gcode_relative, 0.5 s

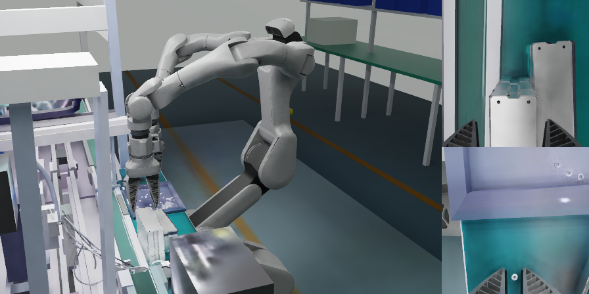R 180 -258 15, -1 0 -100, 99 -11 -1, 14. L 347 258 145, 0 0 -100, -100 2 0, 64. Base. Camera 667 1675 870, -36 -87 -34, -92 38 0

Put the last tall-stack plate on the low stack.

T1 G91 G1 X2.2 Y1.5 Z0.1 A0.1 B-0.5 C0.3 S0.0
T2 G91 G1 X-2.9 Y0.0 Z-12.2 A0.0 B0.2 C0.0 S65.8
